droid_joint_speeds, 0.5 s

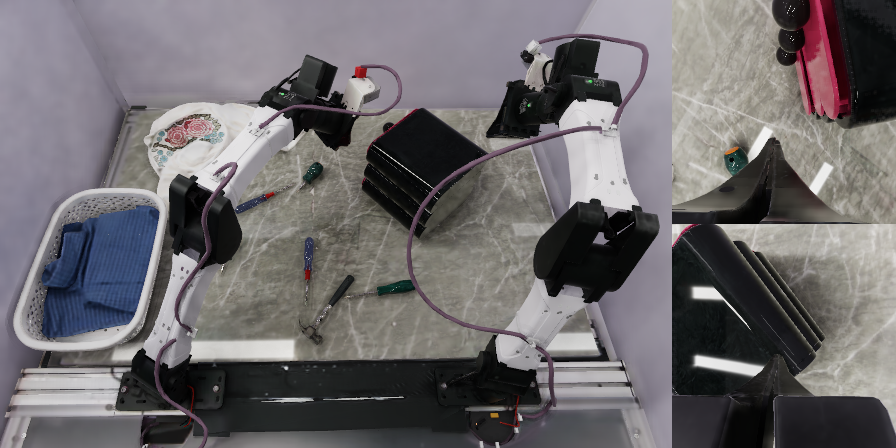R joints -12 108 109 -54 -22 -2, 464 -337 235, 64 26 -72, 6 -96 -29, 0. L joints -31 138 139 -45 21 19, 499 -41 165, 39 -64 -66, -85 -52 0, 0. Camera -124 9 860, 50 -3 -86, -2 -100 2

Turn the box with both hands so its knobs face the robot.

[0.01, -0.26, -0.42, 0.23, 0.17, -0.11, 1.00, 0.00, 0.00, 0.00, 0.00, 0.00, 0.00, 1.00]
